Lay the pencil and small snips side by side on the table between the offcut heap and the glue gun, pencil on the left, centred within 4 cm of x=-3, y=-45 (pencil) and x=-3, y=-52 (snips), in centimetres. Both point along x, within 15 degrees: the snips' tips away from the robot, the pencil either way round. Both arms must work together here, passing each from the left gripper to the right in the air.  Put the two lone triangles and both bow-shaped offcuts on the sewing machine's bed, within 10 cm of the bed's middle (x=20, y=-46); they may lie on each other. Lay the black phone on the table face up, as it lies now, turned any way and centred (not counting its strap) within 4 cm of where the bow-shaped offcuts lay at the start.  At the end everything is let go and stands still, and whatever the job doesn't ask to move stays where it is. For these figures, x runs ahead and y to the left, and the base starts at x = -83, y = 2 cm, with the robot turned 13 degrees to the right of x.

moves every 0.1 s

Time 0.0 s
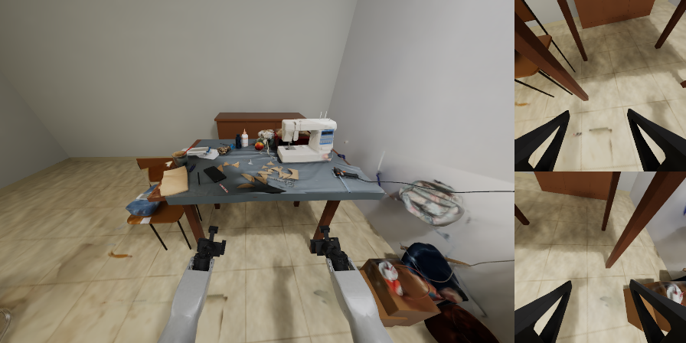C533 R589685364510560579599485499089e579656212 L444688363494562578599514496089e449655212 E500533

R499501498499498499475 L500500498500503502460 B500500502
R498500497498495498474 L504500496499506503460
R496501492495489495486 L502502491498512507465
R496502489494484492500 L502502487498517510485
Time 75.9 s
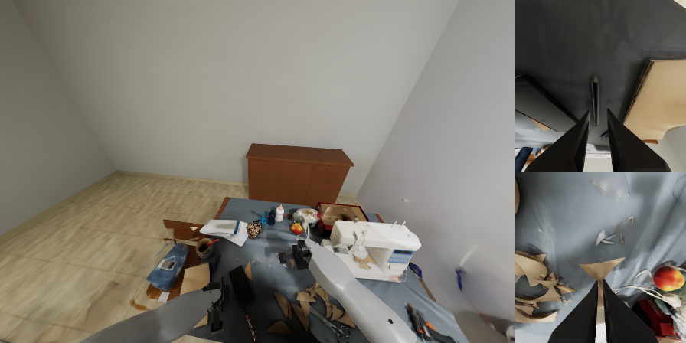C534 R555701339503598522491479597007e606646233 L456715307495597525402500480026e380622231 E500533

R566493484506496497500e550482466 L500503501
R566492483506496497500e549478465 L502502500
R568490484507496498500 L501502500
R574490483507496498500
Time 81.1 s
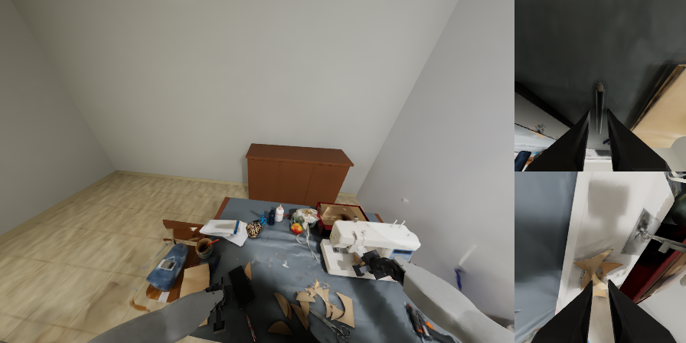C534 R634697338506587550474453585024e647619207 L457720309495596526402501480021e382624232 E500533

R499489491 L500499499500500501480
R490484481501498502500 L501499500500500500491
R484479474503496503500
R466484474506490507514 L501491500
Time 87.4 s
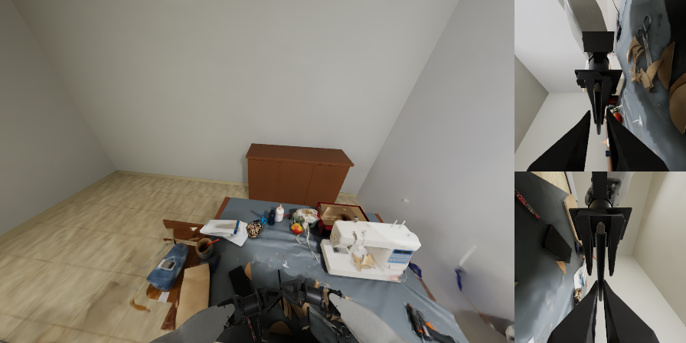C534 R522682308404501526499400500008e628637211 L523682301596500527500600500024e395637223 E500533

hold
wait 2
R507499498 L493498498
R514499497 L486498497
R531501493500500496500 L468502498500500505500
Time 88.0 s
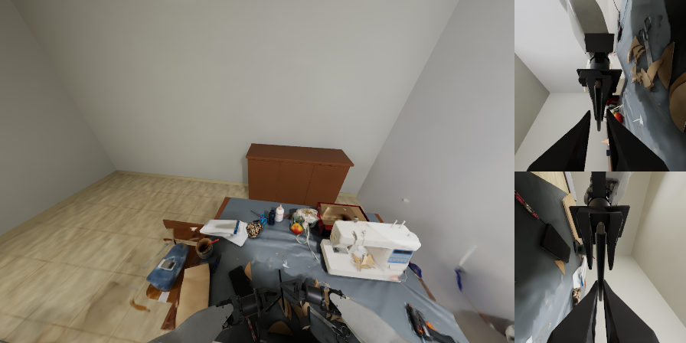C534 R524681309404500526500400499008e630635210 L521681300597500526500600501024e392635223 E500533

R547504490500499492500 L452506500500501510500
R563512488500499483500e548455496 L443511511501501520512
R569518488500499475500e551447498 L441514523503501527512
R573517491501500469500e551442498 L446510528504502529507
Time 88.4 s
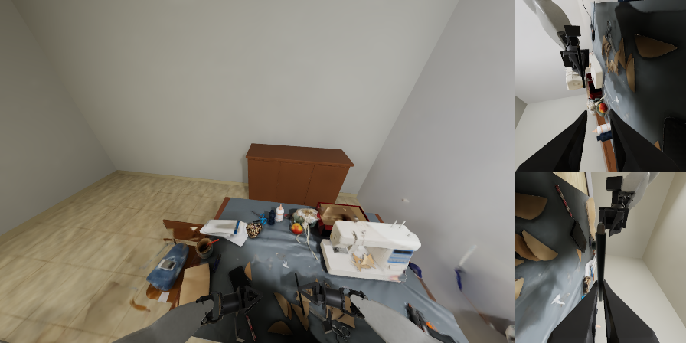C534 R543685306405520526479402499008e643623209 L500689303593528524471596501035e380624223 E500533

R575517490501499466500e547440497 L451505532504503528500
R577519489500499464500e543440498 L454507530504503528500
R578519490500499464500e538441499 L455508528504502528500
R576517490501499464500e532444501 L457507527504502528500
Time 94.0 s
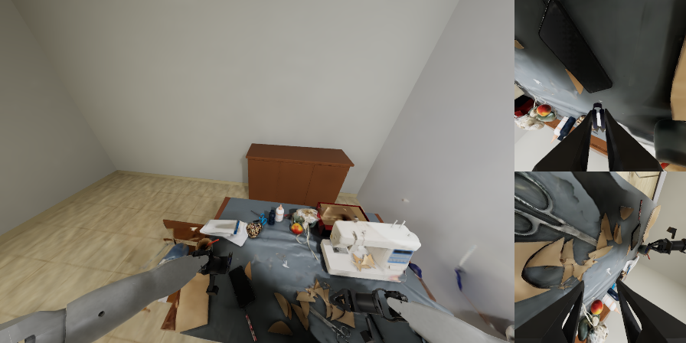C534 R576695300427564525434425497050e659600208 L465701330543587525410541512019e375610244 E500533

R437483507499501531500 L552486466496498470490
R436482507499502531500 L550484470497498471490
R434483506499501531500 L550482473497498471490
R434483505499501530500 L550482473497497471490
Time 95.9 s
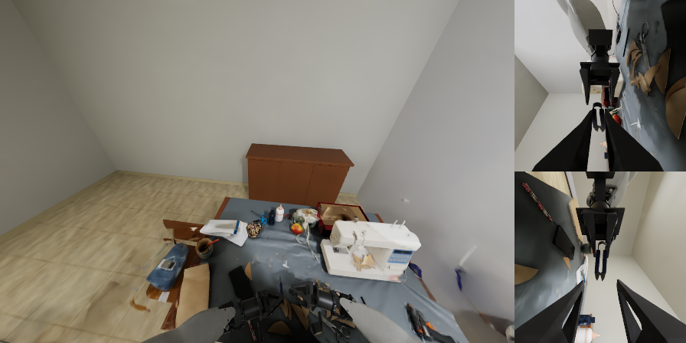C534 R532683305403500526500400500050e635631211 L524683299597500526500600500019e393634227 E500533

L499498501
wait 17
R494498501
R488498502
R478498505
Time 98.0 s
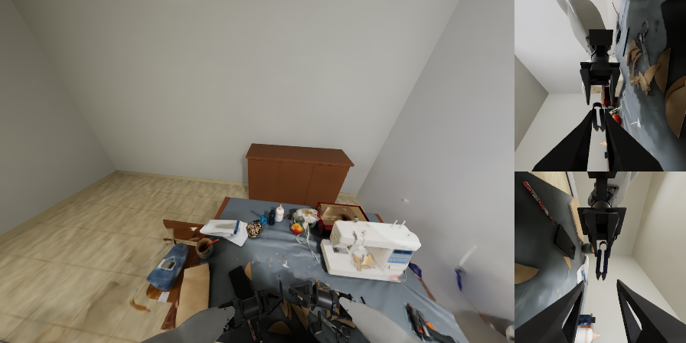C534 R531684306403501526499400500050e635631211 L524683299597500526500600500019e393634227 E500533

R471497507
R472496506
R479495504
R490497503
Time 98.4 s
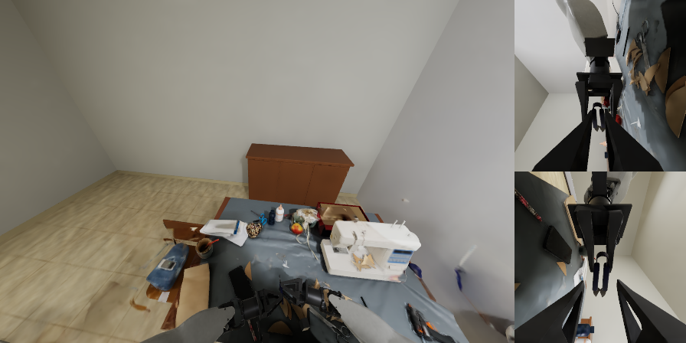C534 R522683308403499526500400500050e630635213 L524683299597500526500600500019e393634227 E500533

R497498501
R499499500500500499463
R499499500500500499463
R500498500500500500477
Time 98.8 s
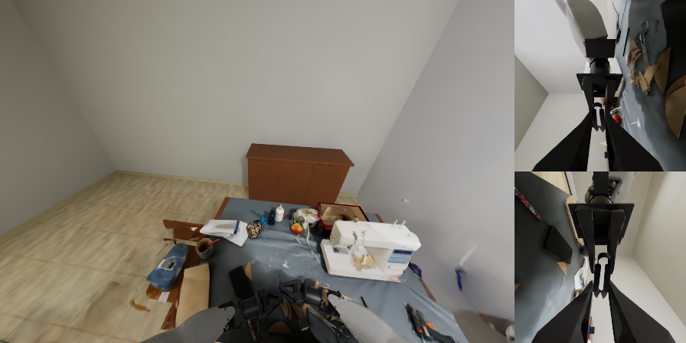C534 R521683308403500526500400500023e629636213 L524683299597500526500600500019e393634227 E500533

R500498500500500500491
R499499500500500500491
R500499500500500500491
hold
R499498500
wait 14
L500499500499500500518
L500498500500500500518
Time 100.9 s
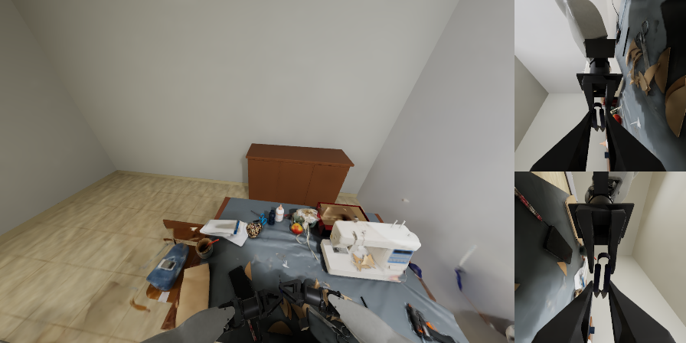C534 R521683308403500526500400500023e629636213 L524683299597500526500600500027e393634227 E500533

L500499500500500500514
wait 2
L501498500
L500498500
R507499498 L493498498
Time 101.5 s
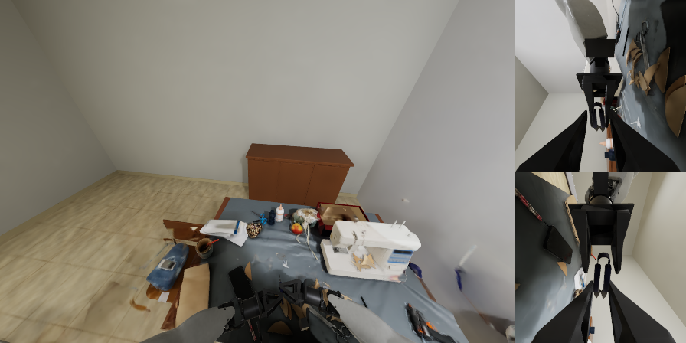C534 R522683308403500526500400500023e630635213 L523683299597500526500600500034e392633227 E500533

R514499496 L485499496
R533501492500500496490 L469504498496499508500
R548503490500500493490 L457510500493498517500
R566510489500500484490 L458511505491496523540
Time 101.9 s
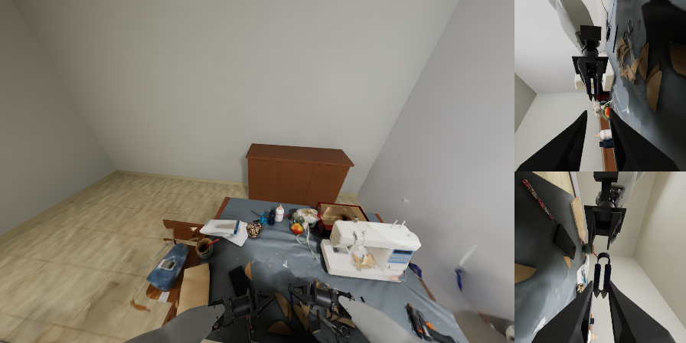C534 R531683306403503526496400499023e635630211 L514684300596511527489599496034e385628226 E500533

R574515490500500476490 L464513508489496526540
R575514491500499473490e547443496 L475510510488496526540
R555508493500499480490e534456499 L490501507494498514523
R557509494501499478490e531455499 L492498511496497514511
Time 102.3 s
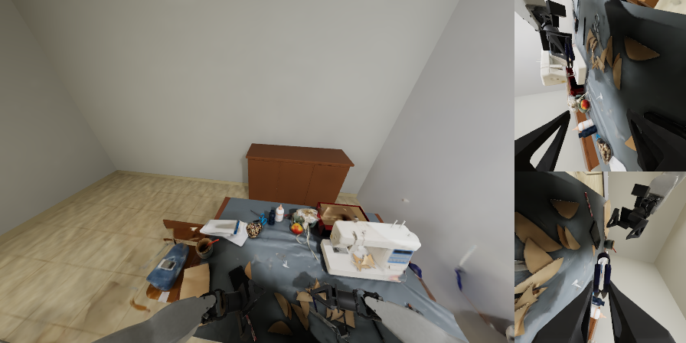C534 R557689303409533525465406500023e651613210 L502691302583549527455587479088e378620227 E500533

R539505496501500485490 L493503505496498511500
R546507494500499482490 L490503507493498515500
R560512492500499475490 L486508509490496522500
R570513490501499470490 L483509513489495526500
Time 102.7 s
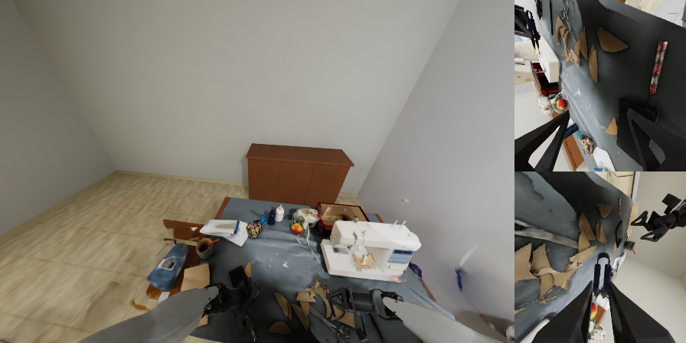C534 R576694301423558525440420499023e659599209 L495697304563574522434567466089e378620232 E500533

R578512493501499469490 L486504518491496525500
R576511493501499470490 L488506515490496525500
R571511492501499471490 L488506515490496525500
R571512491500499471490 L487513513489496525500
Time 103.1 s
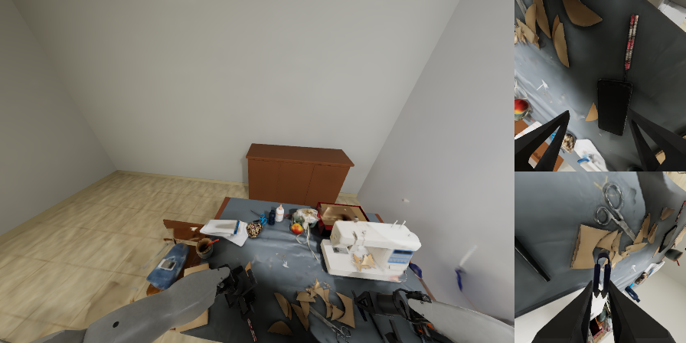C534 R607700299455585526411454498023e666583210 L486701310529595512417531453089e385623242 E500533

R571512492500499471490 L487516515489496524500e533516528
R570512492500499473490 L491521514491496520500e533517523
R567512491500499475490 L496526510494497516500
R553517493500500480490 L499522507497499508500
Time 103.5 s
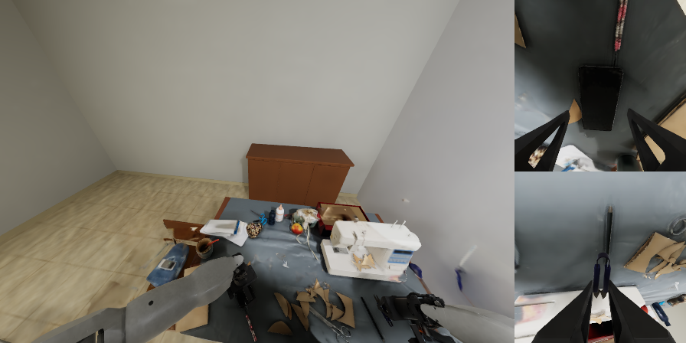C534 R634705296489596526401489496023e668577210 L481709316502600502415503447089e395628251 E500533

R538521495500500486490 L501518500498500503500
R521526497500500493490 L503513499
R508531497500500497490 L499512498
R500526498 L500510497
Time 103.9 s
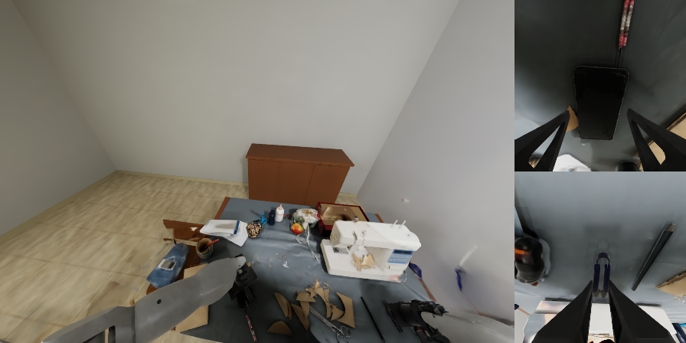C534 R644716294500597525400501496023e666583209 L481714316500600501416501446089e398630252 E500533

R497518500 L501508497
R497507502 L501504497
R499500503 L502502497
R501498503 L502500497
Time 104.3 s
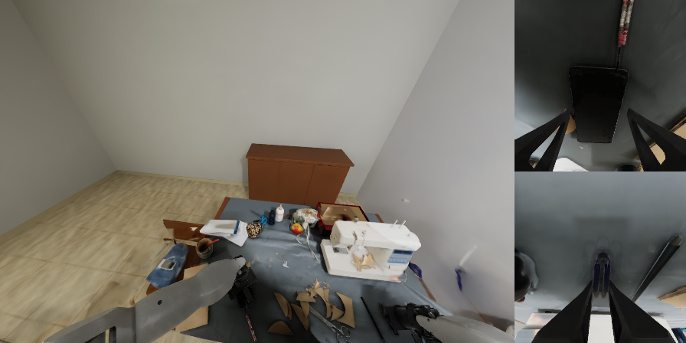C534 R642720293499597525400500497023e664588208 L480716316500600501416501445089e398630251 E500533

R501498502 L502500497
R501498502 L502500497
R501498501 L502501498
R500498501 L502500498
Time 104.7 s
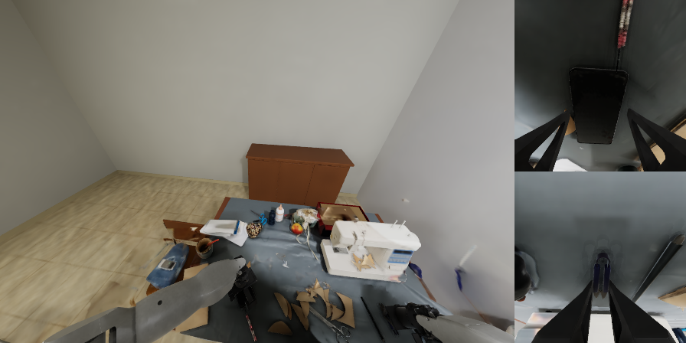C534 R642720293499597525400500496023e664588208 L481716316500600501416501446089e399630251 E500533

L502499499
hold
hold
hold
R500499500500500500518 L502500498500504500500
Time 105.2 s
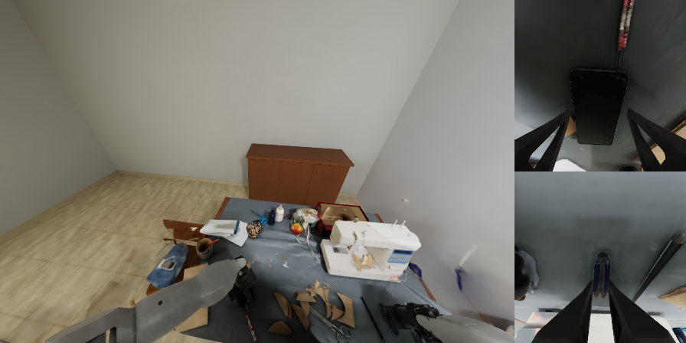C534 R642720293499597525400500496023e664588208 L481716315500600501416501446089e399630251 E500533

R500499500500500500518 L505501497500508500500
R500498500500500500513 L504500498500506500500
L502501501
L500503502
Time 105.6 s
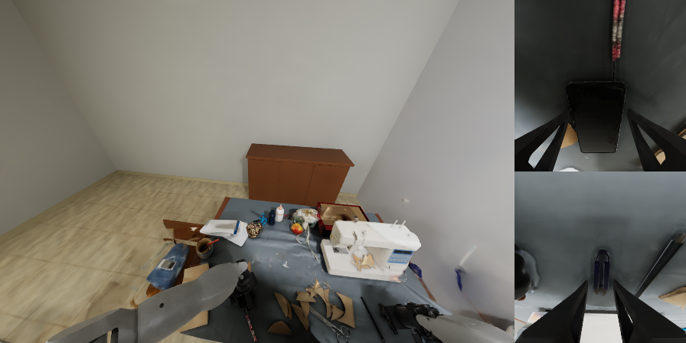C534 R642720294499597525400500496039e664588208 L482719313500600500412500453089e399631251 E500533

L499503502
L500503502
L500504502
L500503501
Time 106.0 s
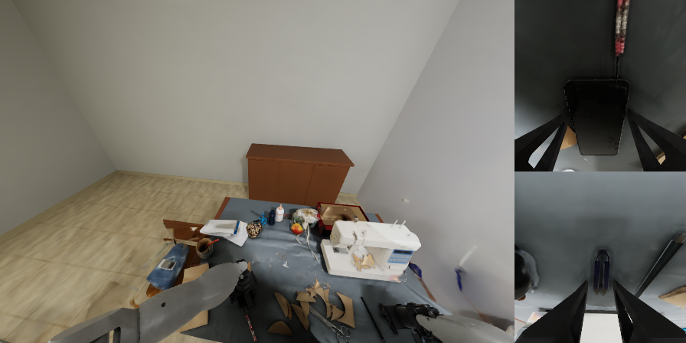C534 R642720294499597525400500496039e664588208 L482720314500600501412500452089e400631251 E500533

hold
hold
L500498501
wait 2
R500491500 L500499500500500500475
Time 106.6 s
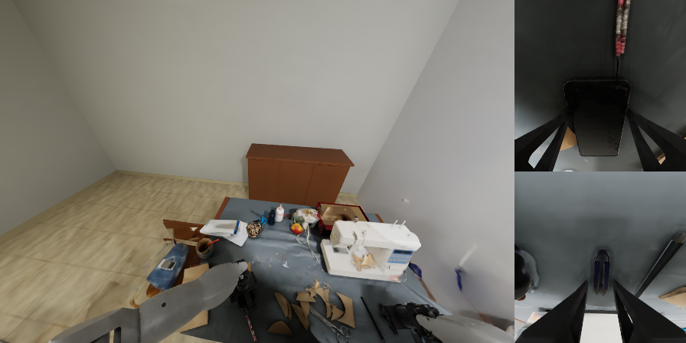C534 R642720294499597525400500496039e665587209 L482720314500600501412501452084e400631251 E500533

R500483500 L500499500500500500475
R502466497 L500499501500500500486
R504468496 L500499500500500500486
R505465491 L500499500500500500486
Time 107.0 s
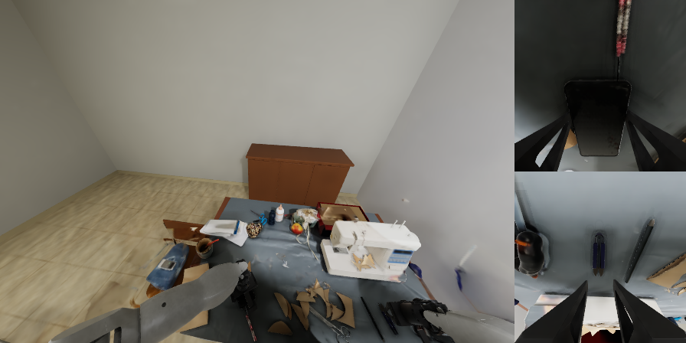C534 R641710294498597526400499496039e668578210 L482720314500600501412501452080e400631251 E500533

R504472492
R499470486 L500491500
R502477489 L499491500
R504473486 L500485500
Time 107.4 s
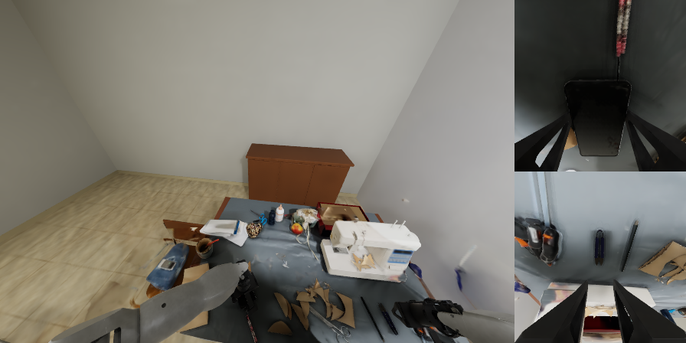C534 R642698291499596527400500496039e670563212 L483719313500600500412500453080e400631252 E500533

R503479488 L501488500
R499484485 L505473506
R501485489 L508458513501501500490
R502490492 L526459532501505499490
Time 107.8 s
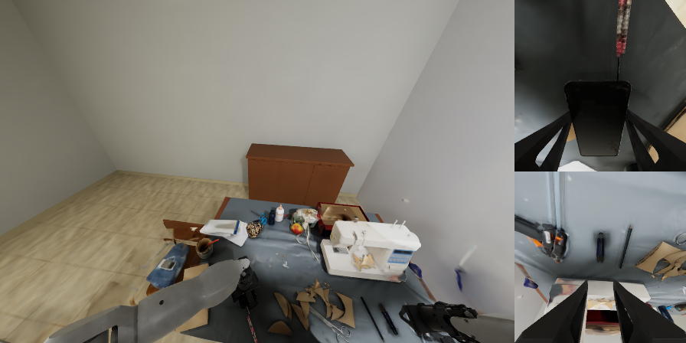C534 R642693288499596527400500497039e671554213 L484713312499600498411498455080e399630253 E500533

R501495495 L539472547502508499490
R500499498 L546487552502509499490
L556492548502510497490
L542504537501507498490
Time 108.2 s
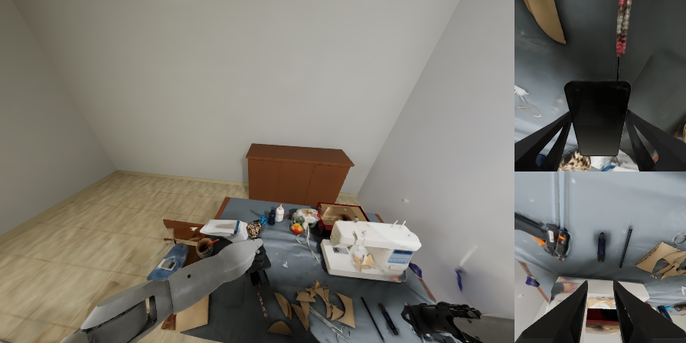C534 R643691287500596526400501496039e671551214 L500707332501600500406500465080e415631267 E500533

L527514525501504500490
L516520513
L505525507
L502522502
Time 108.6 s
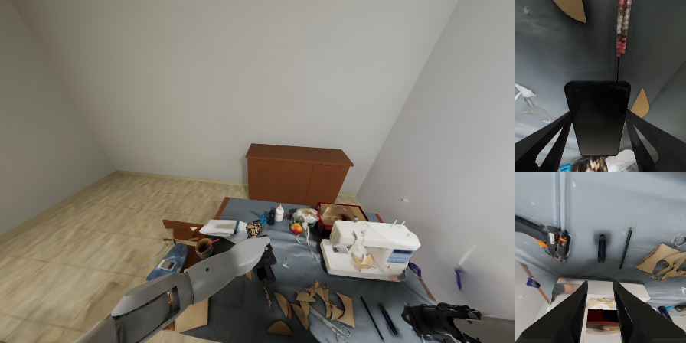C534 R643691286500597526400501496039e671551214 L506716338500600501405501468080e425632271 E500533

L501517501
L501507500
L504500499
L504496501
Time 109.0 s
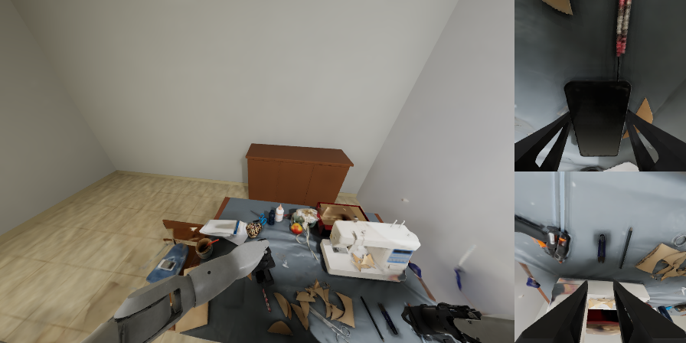C534 R643691286500597526400501496039e671551214 L505720337500600500406500467080e426633270 E500533

L503497501
L502497500
L502497500
L502497501
L501498501
L501498500
L500498500
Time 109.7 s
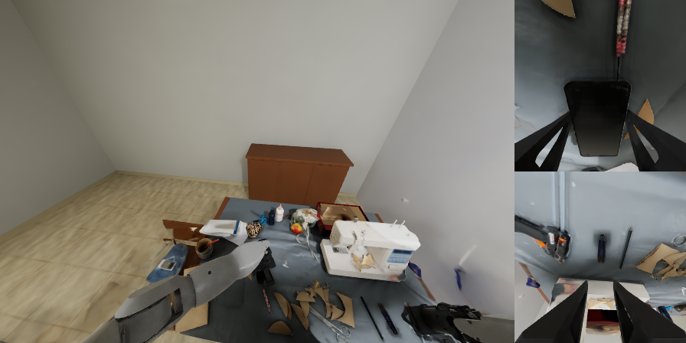C534 R643691286500597526400501496039e671551214 L506720337500600500405500468080e426633270 E500533

L499498500
L499498501
L499498501
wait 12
L500499500500501500514
L500499500500501500512
L500499500499501500510
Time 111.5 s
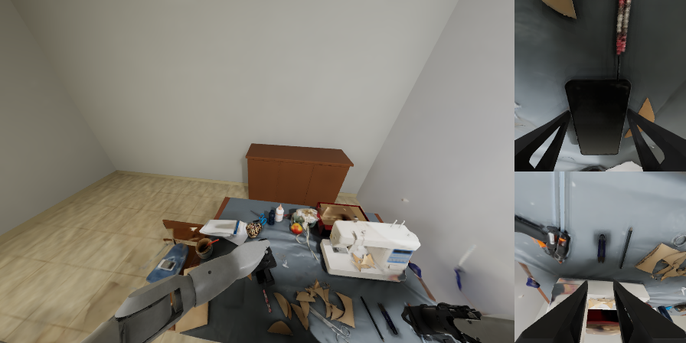C534 R643691286500597526400501496039e671551214 L506720337500600500405500469088e426633271 E500533

hold
hold
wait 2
L500491499
L500482499
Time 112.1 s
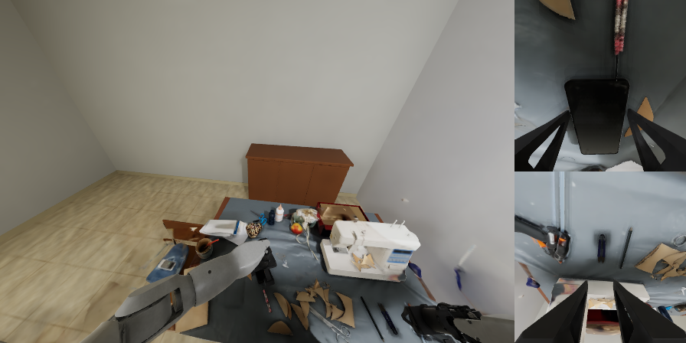C534 R643691286500597526400501496039e671551214 L506719337500600500405500470089e425633271 E500533

L501461495
L500445493
L496444489
L496450484
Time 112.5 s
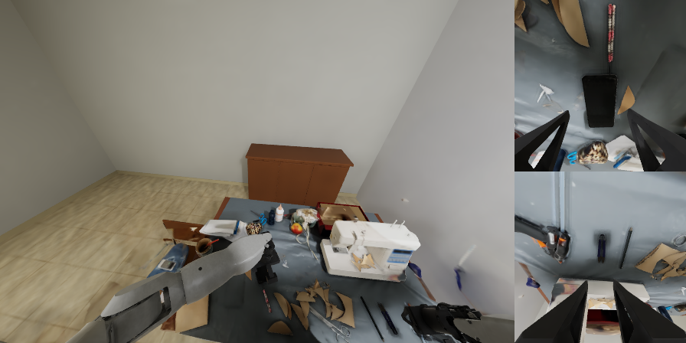C534 R643691286500597526400501496039e671551214 L508702333500600500404500471089e420630271 E500533

L498467484
L499479487
L497492494
L497497497e494494502
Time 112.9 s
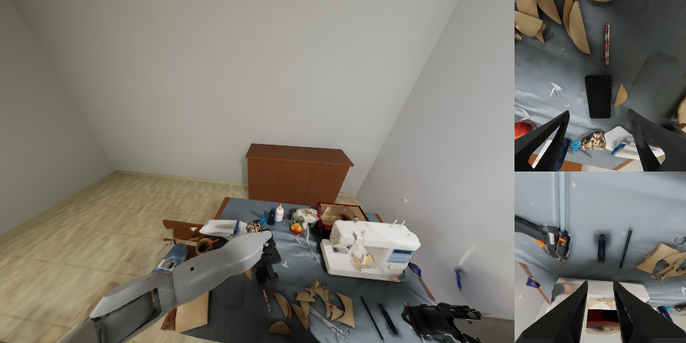C534 R643691286500597526400501496039e671551214 L508691329501600501404501471089e416628271 E500533

L498500499e496495502
L498500499
L499498501
L499498501
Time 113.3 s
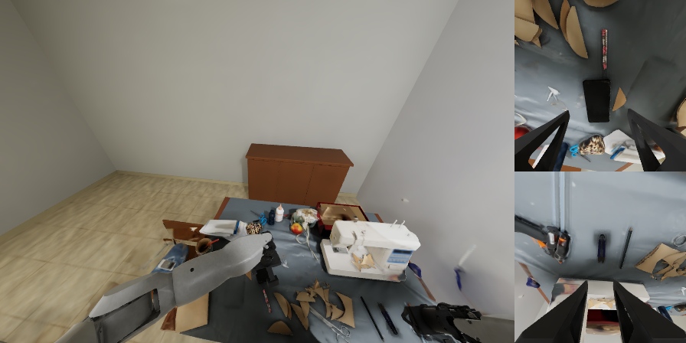C534 R643691286500597526400501496039e671551214 L507693328500600499404500471089e415628271 E500533

L499498501
L499498501
L499498501
hold
hold
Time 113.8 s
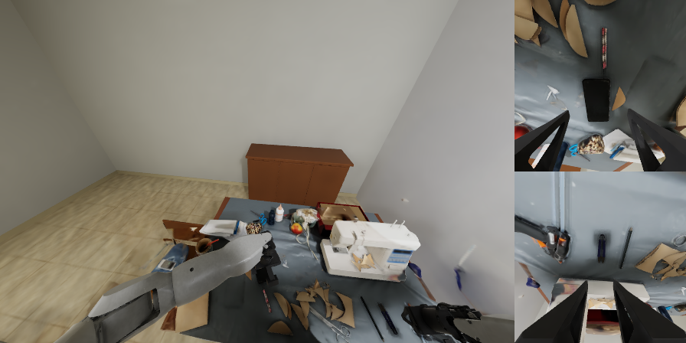C534 R643691286500597526400501496039e671551214 L507692328500600500404500470089e415628271 E500533

hold
hold
hold
hold
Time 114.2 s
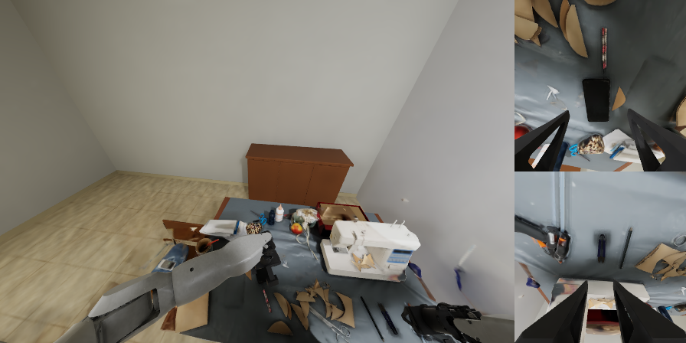C534 R643691286500597526400501496039e671551214 L507692328500600500404500470089e415628271 E500533

hold
hold
hold
hold
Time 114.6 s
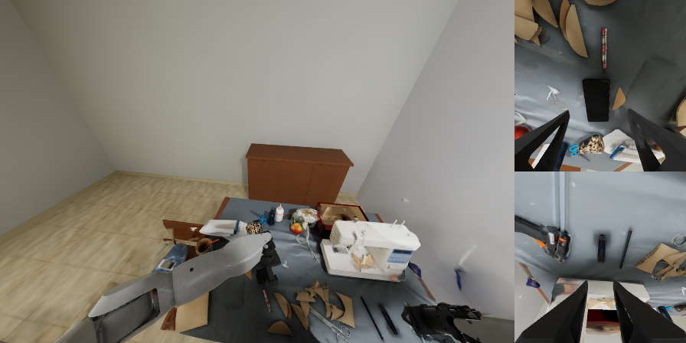C534 R643691286500597526400501496039e671551214 L507692328500600500404500470089e415628271 E500533

hold
hold
hold
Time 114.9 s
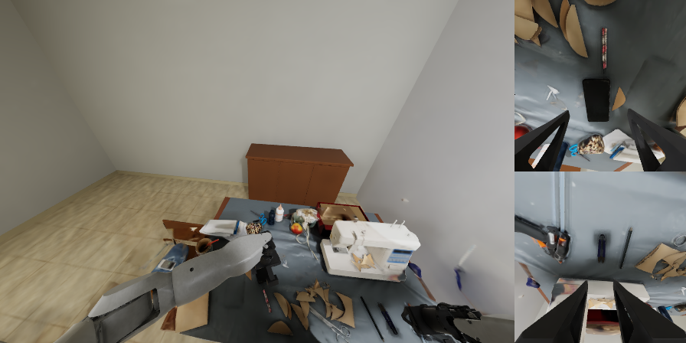C534 R643691286500597526400501496039e671551214 L507692328500600500404500470089e415628271 E500533

hold
hold
hold
hold
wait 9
done
